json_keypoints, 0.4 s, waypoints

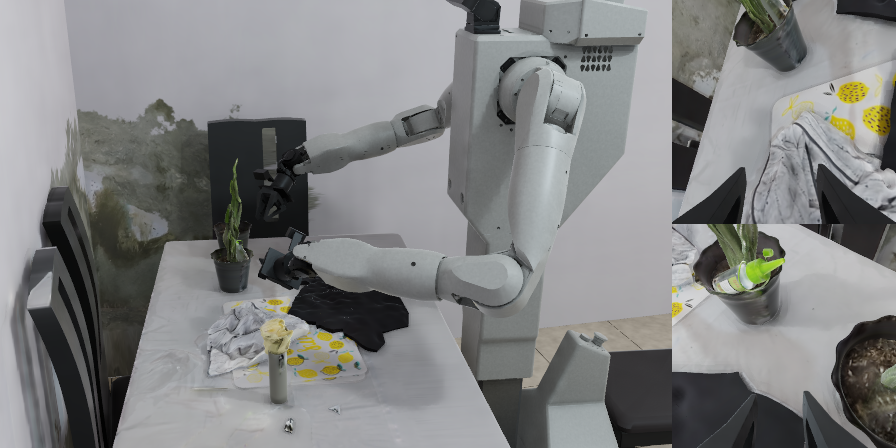R 621 -377 149, 50 62 -60, 72 -69 -11, 28. L 609 56 148, 39 -77 -50, -85 -9 -52, 43. Camera 619 1800 914, -9 -93 -34, -100 10 0
{"right": {"points": [561.1, -451.0, 221.4, 603.9, -360.2, 151.4, 638.4, -393.0, 146.2]}, "left": {"points": [562.3, 148.8, 208.2, 581.6, 52.9, 131.8, 635.6, 58.7, 164.5]}}

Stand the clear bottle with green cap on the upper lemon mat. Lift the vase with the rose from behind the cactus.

{"right": {"points": [530.7, -419.8, 215.6, 591.1, -327.0, 162.5, 618.2, -368.2, 146.6]}, "left": {"points": [493.4, 210.2, 184.9, 546.6, 114.1, 125.9, 597.4, 147.3, 157.1]}}
